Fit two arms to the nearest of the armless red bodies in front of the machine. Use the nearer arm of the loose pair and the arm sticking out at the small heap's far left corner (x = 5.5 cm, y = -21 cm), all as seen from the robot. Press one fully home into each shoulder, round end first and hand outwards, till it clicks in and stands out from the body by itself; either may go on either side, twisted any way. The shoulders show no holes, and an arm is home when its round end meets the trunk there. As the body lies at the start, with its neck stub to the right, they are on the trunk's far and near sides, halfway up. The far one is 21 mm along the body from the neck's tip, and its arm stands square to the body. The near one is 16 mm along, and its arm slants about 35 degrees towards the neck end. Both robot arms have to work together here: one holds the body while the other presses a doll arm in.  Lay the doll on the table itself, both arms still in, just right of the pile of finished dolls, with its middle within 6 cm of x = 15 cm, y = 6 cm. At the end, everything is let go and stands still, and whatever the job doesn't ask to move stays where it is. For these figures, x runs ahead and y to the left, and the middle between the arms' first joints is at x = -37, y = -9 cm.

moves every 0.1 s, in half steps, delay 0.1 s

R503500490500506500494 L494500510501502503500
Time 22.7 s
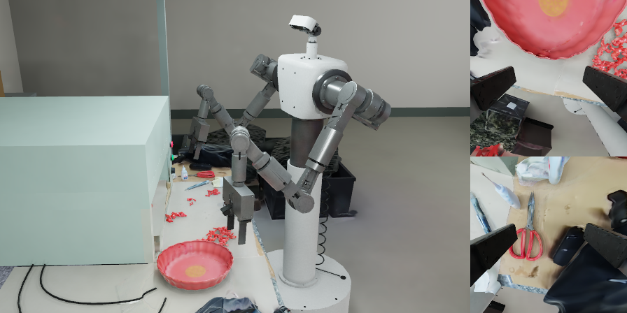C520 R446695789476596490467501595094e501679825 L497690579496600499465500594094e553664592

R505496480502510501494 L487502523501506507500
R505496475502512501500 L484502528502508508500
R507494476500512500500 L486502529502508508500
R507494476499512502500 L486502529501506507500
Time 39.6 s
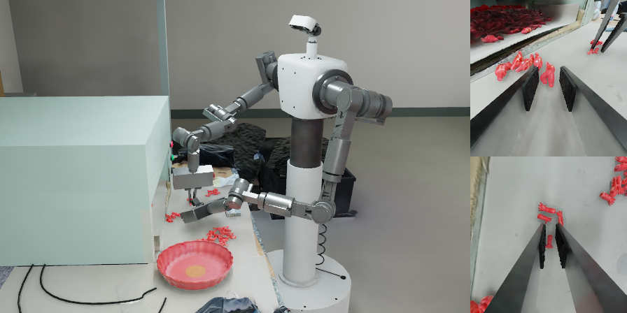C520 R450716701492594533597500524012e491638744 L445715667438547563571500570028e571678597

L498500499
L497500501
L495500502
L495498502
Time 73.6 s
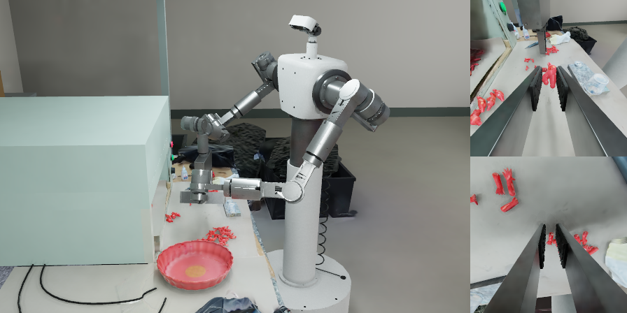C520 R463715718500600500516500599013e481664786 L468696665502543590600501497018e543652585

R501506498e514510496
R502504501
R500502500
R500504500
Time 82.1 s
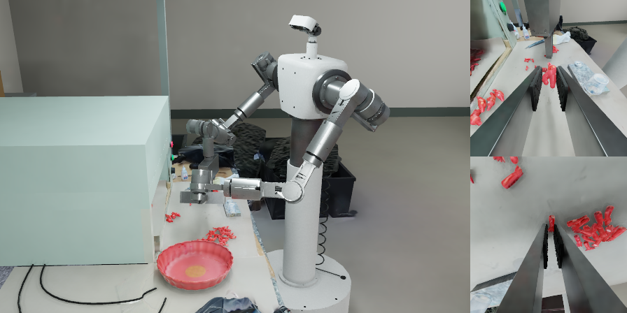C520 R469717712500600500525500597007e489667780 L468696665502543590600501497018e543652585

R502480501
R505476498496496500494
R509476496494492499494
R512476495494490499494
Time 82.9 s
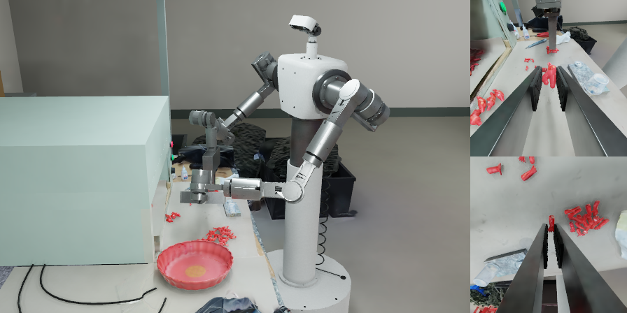C520 R473707711500600494517506598007e488666780 L468696665502543590600501497018e543652585

R510480483494490499494
R509482480493490501494
R509482480491490500494
R511480481492490498494
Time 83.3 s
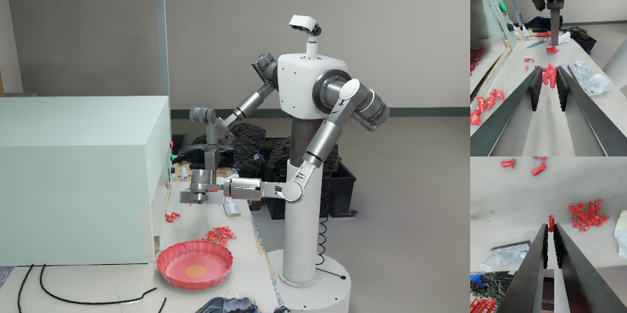C520 R475703709502599489510510599007e487666780 L468696665502543590600501497018e543652585

R509484484494492499494
R506488481496492500494
R507488476496490500494
R509488473493490501494
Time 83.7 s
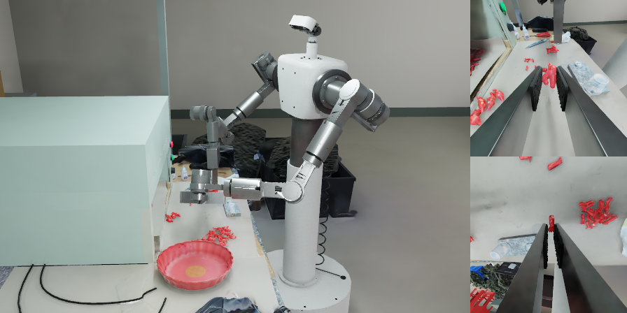C520 R476700704503599485503515599007e487665778 L468696665502543590600501497018e543652585

R508490474493492501494
R508488474494492499494
R508488474494490499494
R505492482496494500494
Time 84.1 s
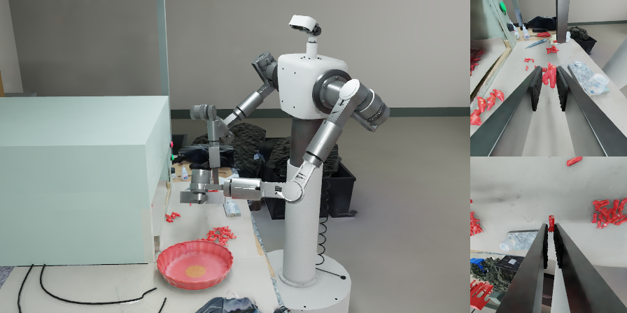C520 R478698699505598481497520598007e487664776 L468696665502543590600501497018e543652585

R505492482496494500494
R507490476494492499494
R509488473494490499494
R508488474494490499494
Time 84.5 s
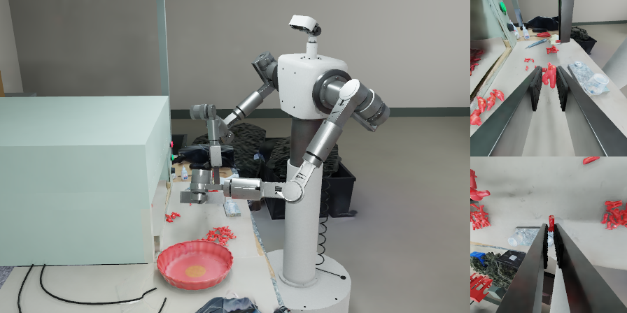C520 R479696695506597478492523597007e487663775 L468696665502543590600501497018e543652585

R508488474494492499494
R508490474493492501494
R505492482496494500494
R505494482496494500494
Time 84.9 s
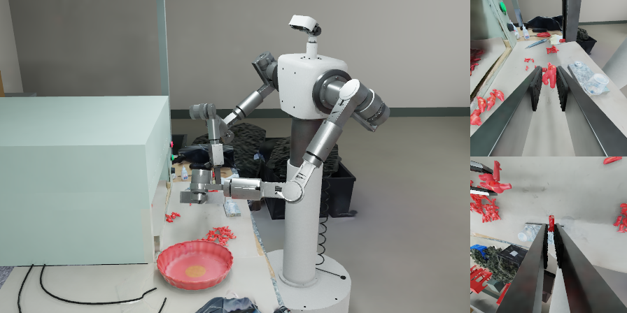C520 R480694690508596473486528595007e487662773 L468696665502543590600501497018e543652585

R505492475494492499494
R506490473494490499494
R508488474493490501494
R509490473493490501494
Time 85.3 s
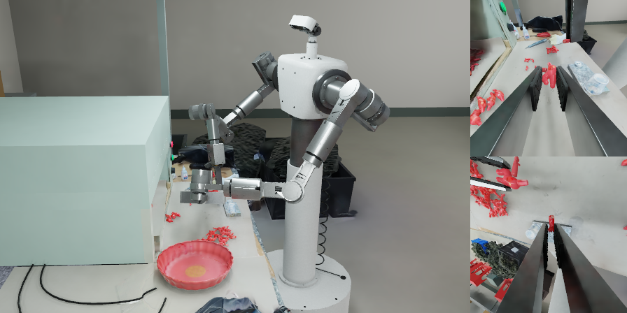C520 R482692685510595470479532592007e487660771 L468696665502543590600501497018e543652585

R508492474494490499494
R504498477492490498494
R501504478491488500494
R502506480491490500494
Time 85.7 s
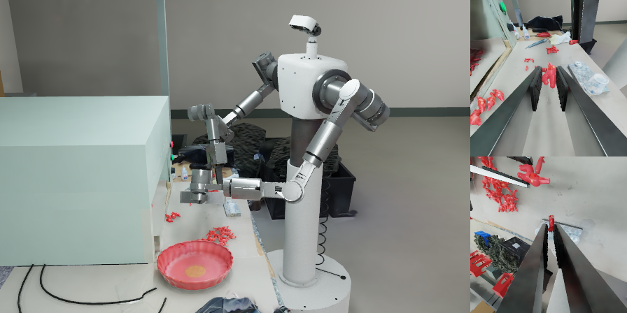C520 R483691680513593466473537589007e487659769 L468696665502543590600501497018e543652585

R503506483494490499494
R502506485494490499494
R500504488496494500494
R499506493
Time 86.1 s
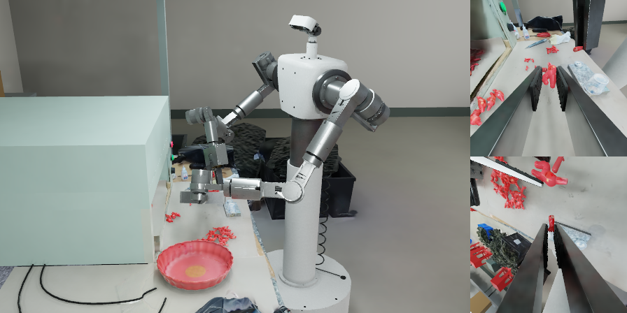C520 R483692675517591461466542584007e487660770 L468696665502543590600501497018e543652585

R497508494
R497510494
R496508495
R497508496
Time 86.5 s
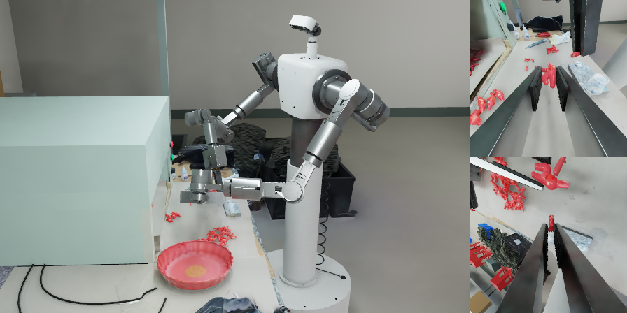C520 R482693674517591461466542584007e487660770 L468696665502543590600501497018e543652585

R498508495
R498506495
R497504496
R497504496
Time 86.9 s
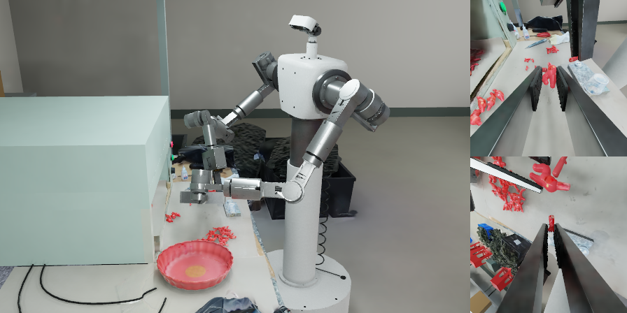C520 R482695673517591461466543584007e487660769 L468696665502543590600501497018e543652585

R499504497
R499504497
R497502498
R497500498
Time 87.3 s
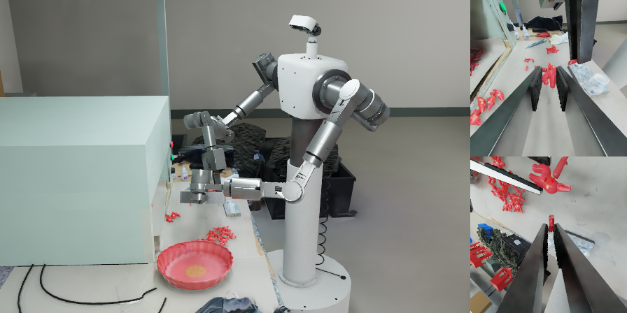C520 R481696673517591461466542584007e487660769 L468696665502543590600501497018e543652585

R497500498
R497500498
R497500498
R495500497
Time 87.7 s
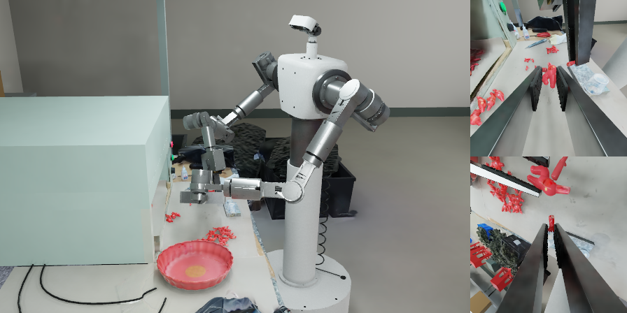C520 R481696673517591461466542584007e487660769 L468696665502543590600501497018e543652585

R495500497
R497500498
R497500498
R497500498
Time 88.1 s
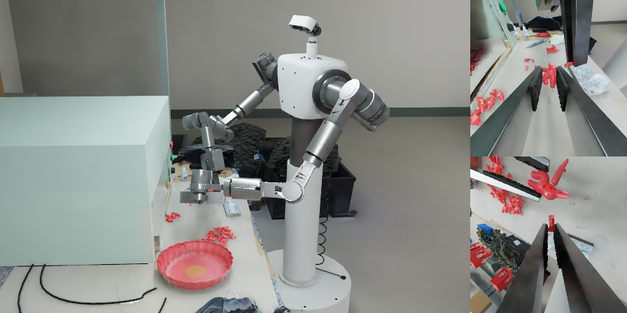C520 R480697672517591461466542584007e487659769 L468696665502543590600501497018e543652585

hold
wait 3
R498500499
R497500496
R497498496
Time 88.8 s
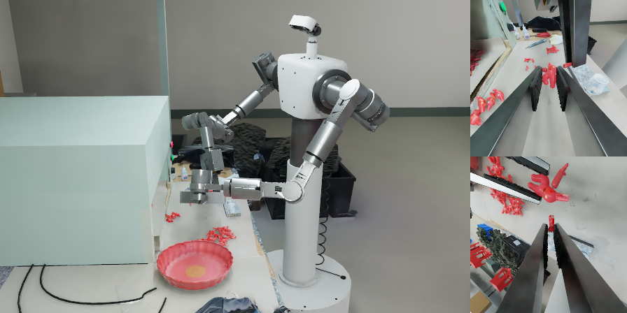C520 R479697672517591461466542584007e486659769 L468696665502543590600501497018e543652585

R497498496
R497498496
R497500496
hold
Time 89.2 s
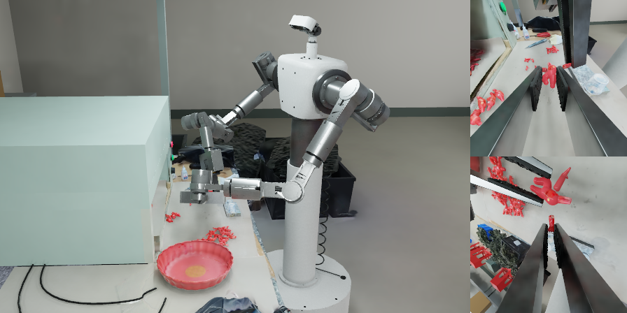C520 R479696671517591461466542584007e486658768 L468696665502543590600501497018e543652585

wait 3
R498498499
R496498500
R494498499
R493500496
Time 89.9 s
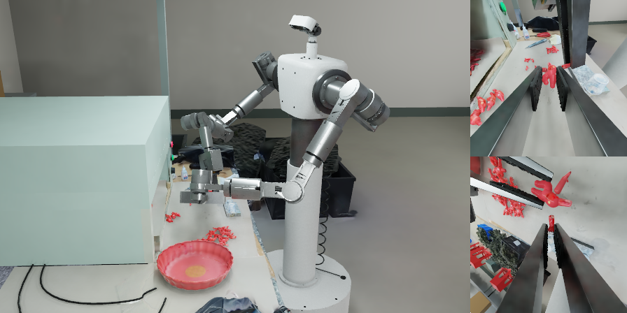C520 R478696671517591461465542584007e486658768 L468696665502543590600501497018e543652585

R493500496
R494500499
R494500499
R495498497
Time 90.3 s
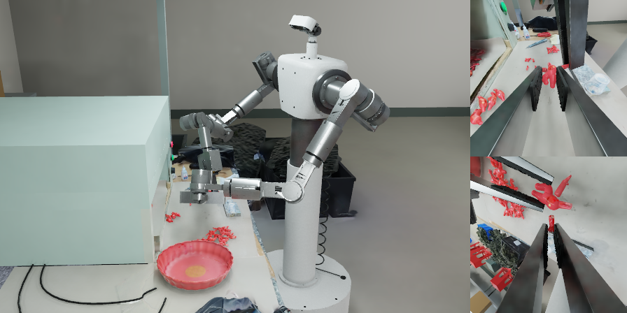C520 R477696670517591462465542584007e485657767 L468696665502544590600502497018e543652585

R495498497
R495500497
R497500498
R497500498
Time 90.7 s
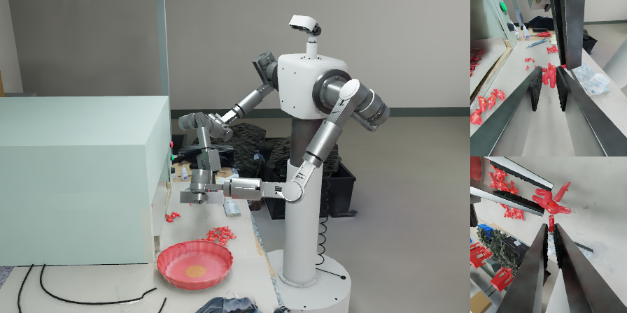C520 R476696670517591462466542584007e485656767 L468696665502544590600502497018e543652584

R494500499
R494500499
R495498497
R495498497
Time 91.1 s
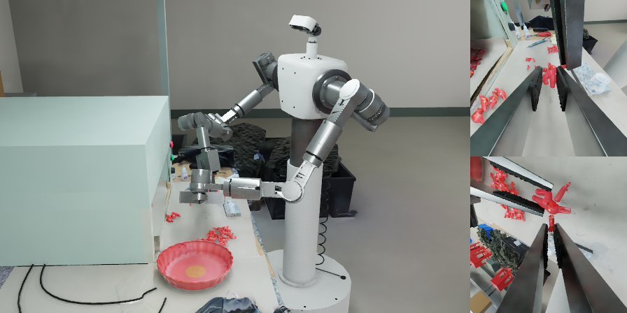C520 R476696670518591462465542584007e485656767 L467696665501544590600502497018e542651584

R495500497
R496500500
hold
hold
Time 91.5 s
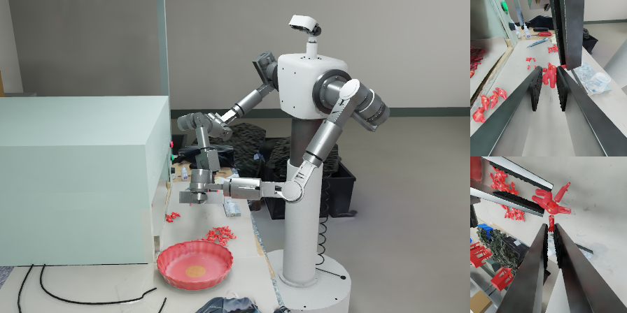C520 R476696669518591462465542584007e485656766 L467696665501544590600502498018e542651584

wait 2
R504500500
R511500504
R508500502500500500514
R503500502501500498510
hold
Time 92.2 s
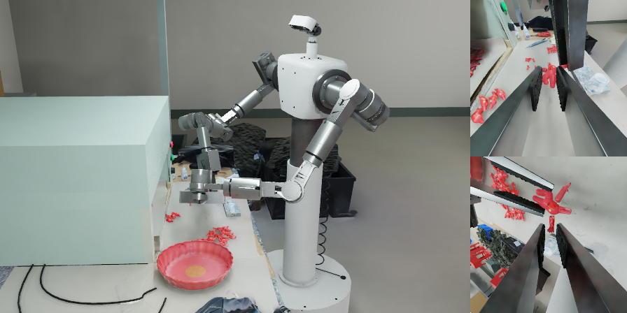C520 R476696669517591461465542584016e485656767 L467696665502544590600502497018e542651584

hold
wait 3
R506492506
R509484512
R510480515
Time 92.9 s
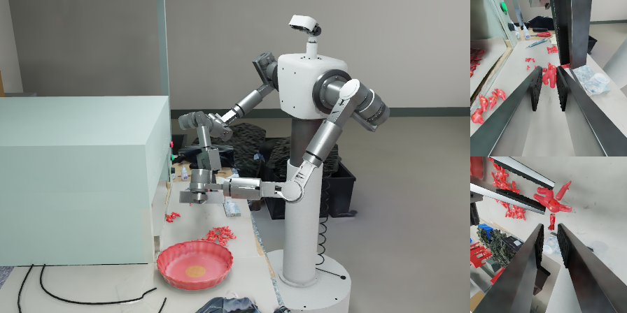C520 R477694670517591461465542584017e485656767 L467696665502544590600502497018e542651584

R512480516
R512480516
R512480516
R508486509
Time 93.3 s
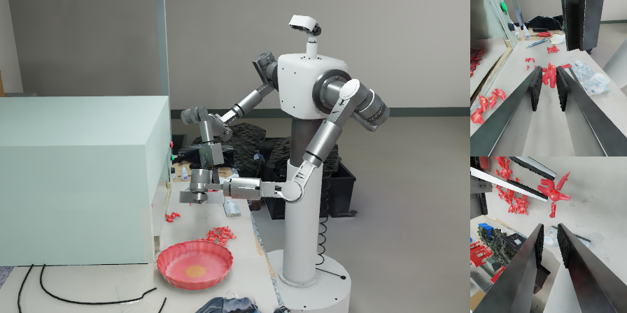C520 R479690673517591461465542584017e484657768 L467696665502544590600502497018e542651584

R501492514500500500506 L496504491
R498492524500500500506 L495510481
R497492526 L492510477
R497492526e505512512 L492510477
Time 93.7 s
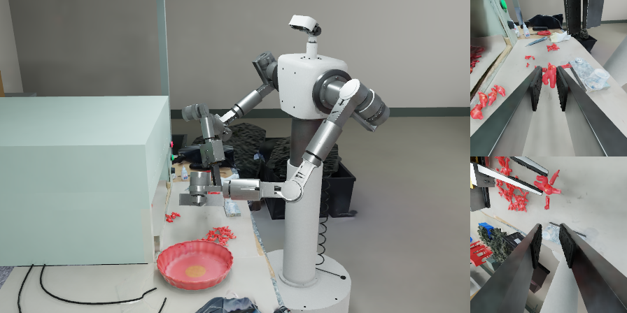C520 R480688677517591461465542583023e484657770 L467697663502544590600501497018e542651585

R498490529e506512510 L491510479499500502490
R499494518 L495506488
R498496515 L494506485
R499492522 L493510480
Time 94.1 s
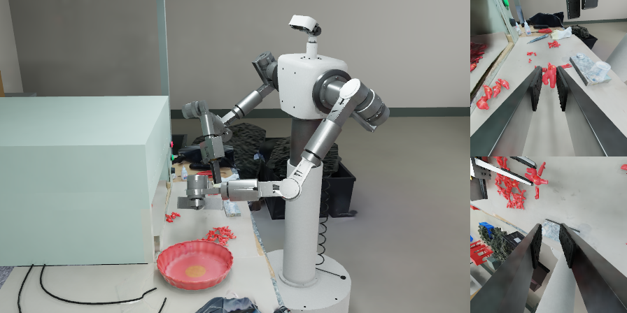C520 R480686681518590461465543583023e484659772 L466699659502544590600502497018e540649585

R498492529 L492510477
R498492529 L491510479
R497492526 L491510479499498502490
R498494515 L493504487e497498501
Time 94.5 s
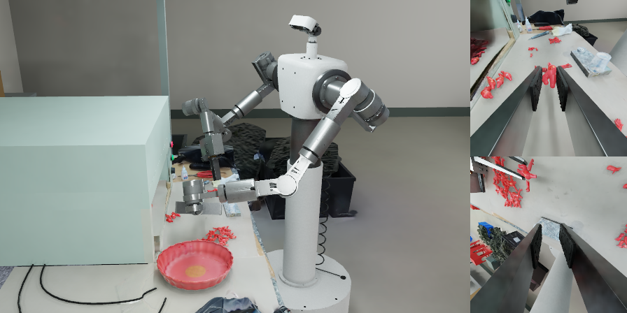C520 R479684687517591461465542583023e483660775 L464702655502544590600502497018e538646585

R498494515500502500505 L497506489
R498492524500502500505 L496510486
R498492529 L494512485
R499492527e507508508 L494510485
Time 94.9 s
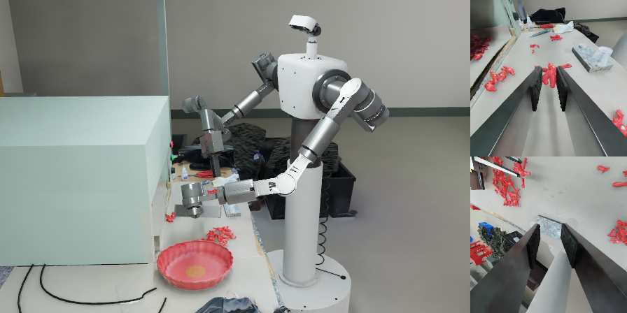C520 R479682691517591461465542584027e483661777 L463703651501544590600503498018e537645586

R498492524e508508507 L494508485
R497496517 L496506491
R498496515 L497506496
R499494518 L499508497501500503490
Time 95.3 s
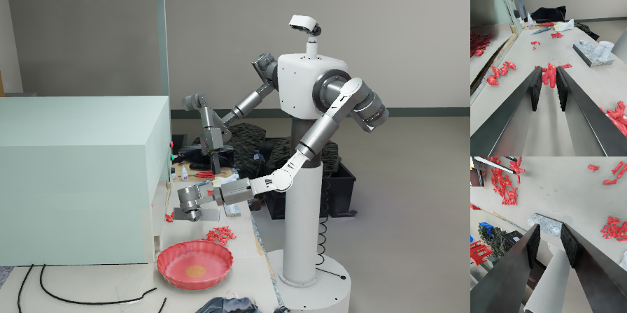C520 R478681695517591461466543584027e483662779 L462705649501544590600503498018e534642587

R499494518 L497508496
R498494515 L497508496
R498496515 L498506499
R499496513 L498504499
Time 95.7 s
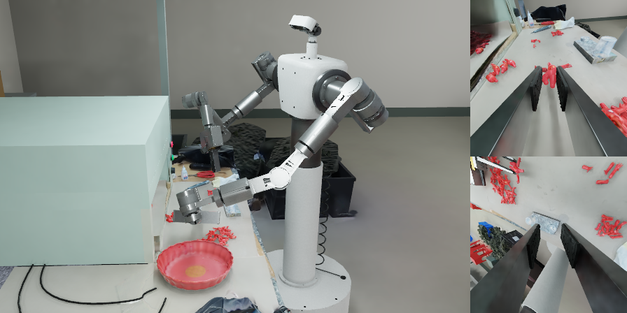C520 R478680698517591461465542584027e483662780 L462707648500544590600504498018e532641588

R500496512e507506499 L499506497
R499496511e508506498 L498504499
R500498509 L498504499e501502503
R500498509 L498504499e502502501
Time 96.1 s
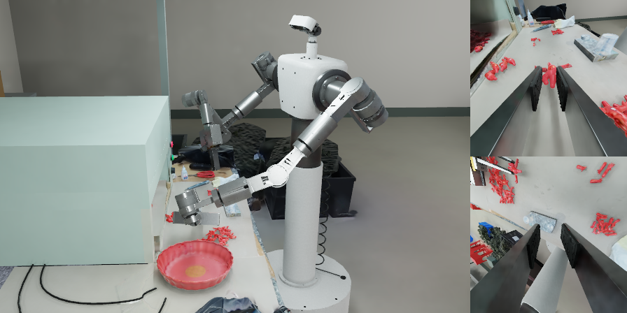C520 R478679701517591461466542584027e483663781 L462708648500544590600504498018e530640590

R501498507 Le503502495
R500500504 L500504500e504502493
L500506500e503502495
L500504500e503500495
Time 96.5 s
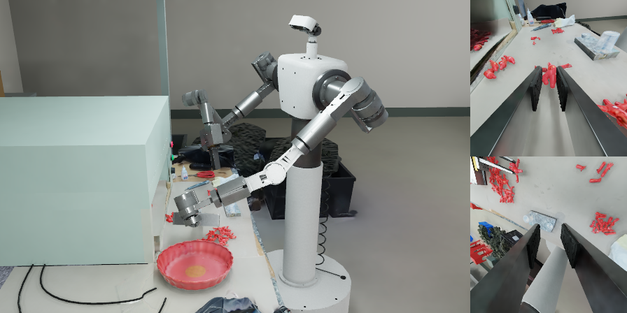C520 R478679702517591461466543584027e483663781 L462709648500544590600504498018e529638592

L500504500e501500494
L500504500e500498496
L500504500e500498496
L498504499e500496496
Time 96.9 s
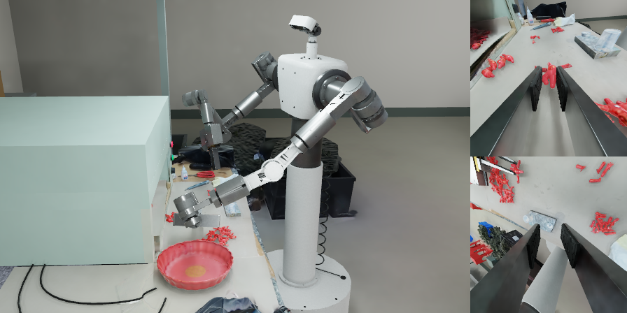C520 R478679702517591461466542584027e483663781 L462710648500544590600504498018e527637593

L497504501e497496496
L499504502e497496496
L500506500
L499506497
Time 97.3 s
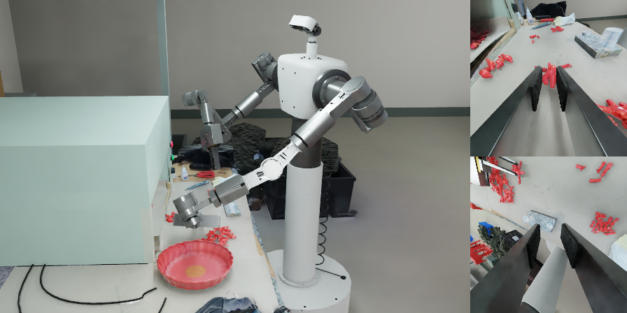C520 R478679702517591461466542584027e484663781 L462711649500544590600504498018e526636594

L498504499
Re508502493 L498504499
Re509502492 L500504500
hold
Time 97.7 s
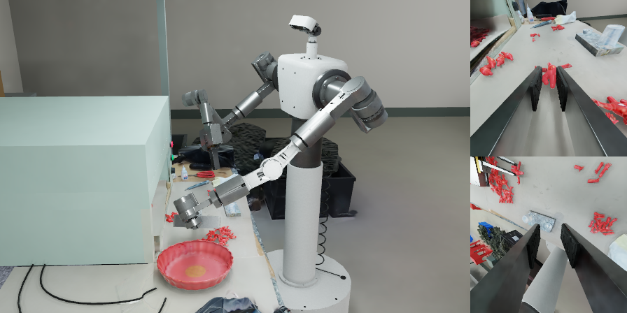C520 R477679703517591461466542584027e484663781 L462712648499545589600504498018e527636594

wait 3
L500502500500500500490
L500504500
L500506500
L500506500
L500506500
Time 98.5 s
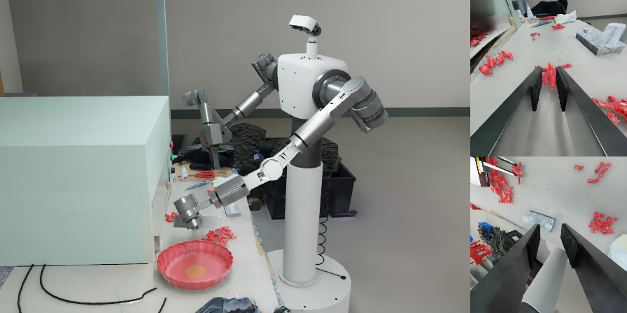C520 R477679703517591461466542584027e484664781 L462712648499545589600505499018e527636594

hold
L500504500
L498504499
L498506499
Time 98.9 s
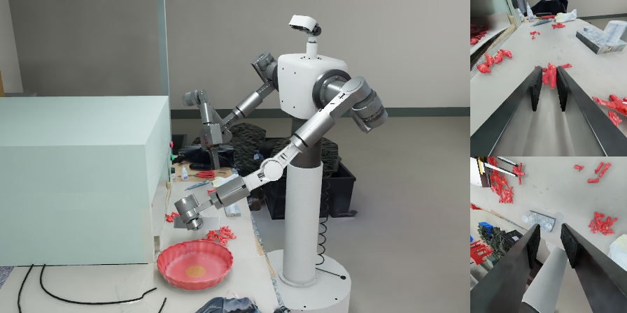C520 R477679703517591461466542584027e484664781 L462713648499545589600505499018e527637594

L499506502
L499506502
L498506499
L498504499503502499514
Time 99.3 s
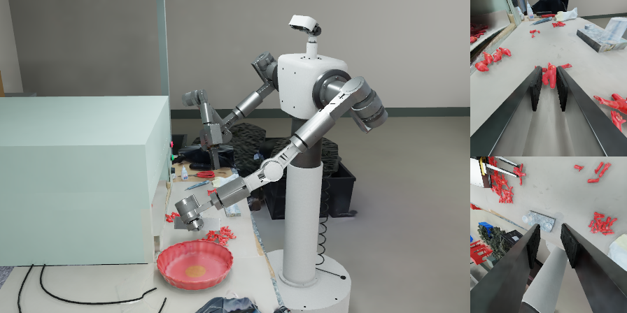C520 R477679703517591461466542584027e484664781 L462714648498545589600505499018e527637595

L498502499503502499514
L498500499503502499507
hold
hold
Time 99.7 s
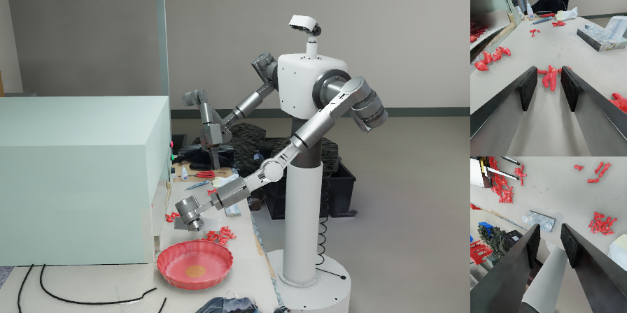C520 R477679703517591461466542584027e484664781 L462715648498545589600505500032e527637595

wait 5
L501490494500500500500
L500478488
L500476488
L503474490499498502505e564570465
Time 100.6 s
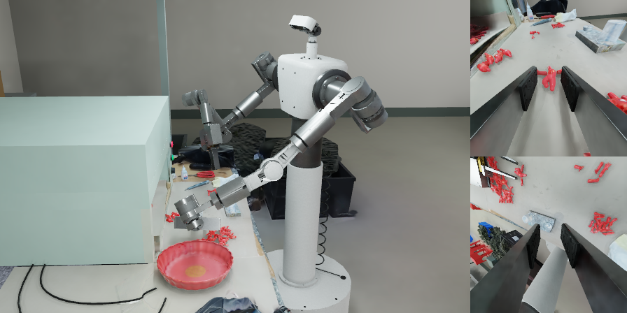C520 R477679703517591461466542584027e484664781 L462713647499545589600505499032e528638594

L506472494499498502505e577588461
L522480494e557558472
L513478493
L505484496
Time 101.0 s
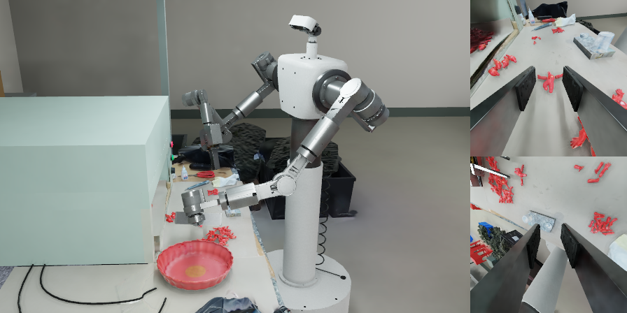C520 R477679703517591461466542584027e484664781 L463707645498545589600505500036e538648588

L504484497500500500505
L505478496498500499505
L506474494
L507474495
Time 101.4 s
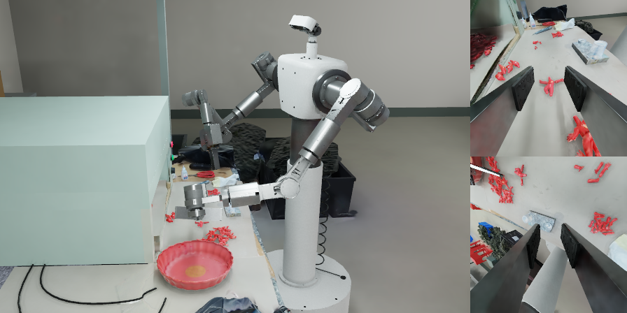C520 R477679703517591461466542584027e484664781 L463703644498546589600506500041e540649586

L506476497
L504488497
hold
hold
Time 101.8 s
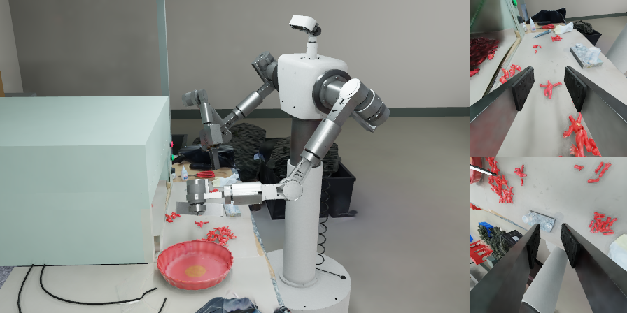C520 R477679703517591461466542584027e484664781 L464698644498546589600506500041e542650584

hold
hold
hold
hold
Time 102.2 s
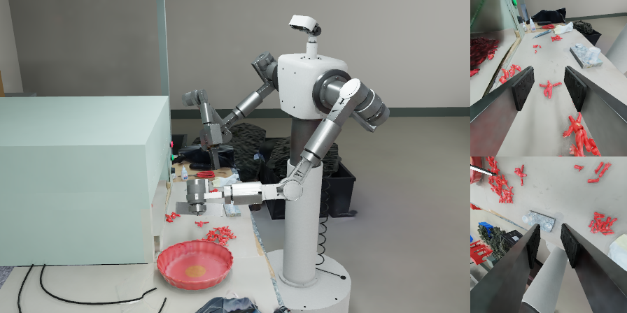C520 R477679703517591461466542584027e484664781 L464698644498546589600506500041e542650584

hold
hold
hold
hold
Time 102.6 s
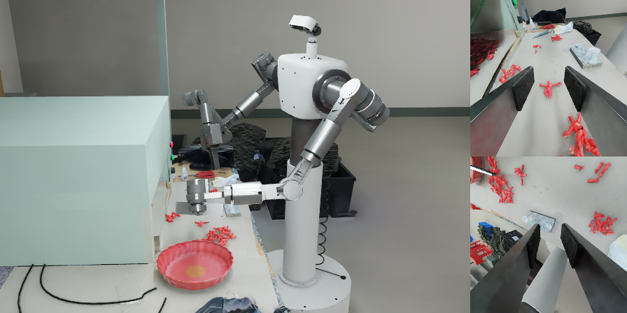C520 R477679703517591461466542584027e484664781 L464698644498546589600506500041e542650584

hold
hold
hold
hold
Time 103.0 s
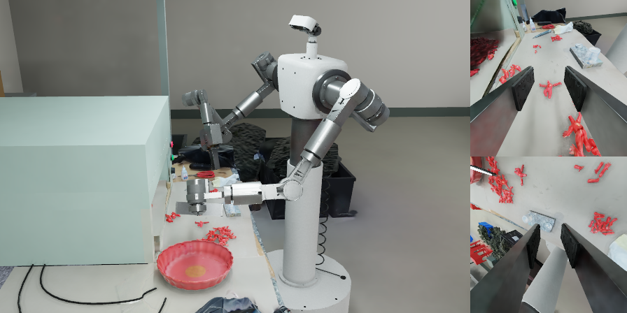C520 R477679703517591461466542584027e484664781 L464698644498546589600506500041e542650584

done
